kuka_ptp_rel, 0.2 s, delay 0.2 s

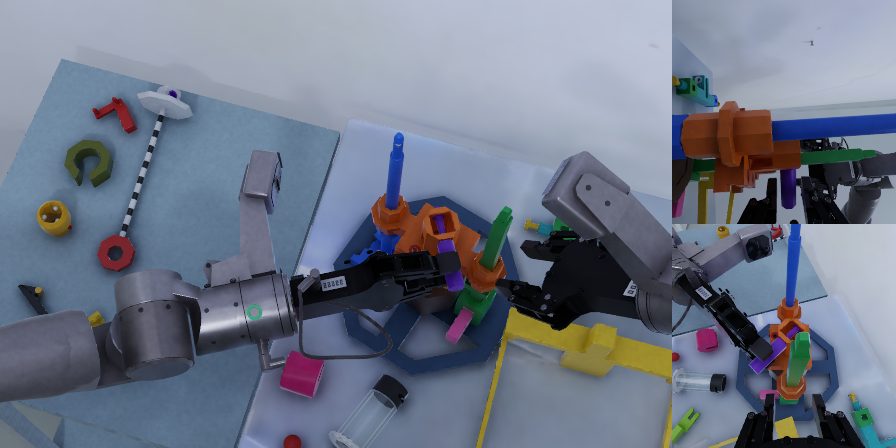R joints 79 56 -82 -97 54 34 41, 478 -87 164, 22 68 -71, 95 -30 0, 35. L joints -46 48 77 -98 -143 10 -19, 464 -22 149, 47 -88 5, -3 4 100, 23. Camera 104 -29 1031, 39 12 -91, 29 -96 0

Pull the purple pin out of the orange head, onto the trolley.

R: GRIP(36.4)
L: PTP_REL {A1 0.03, A2 0.12, A3 0.05, A4 -0.30, A5 -0.26, A6 -0.19, A7 0.28}
L: GRIP(0.0)
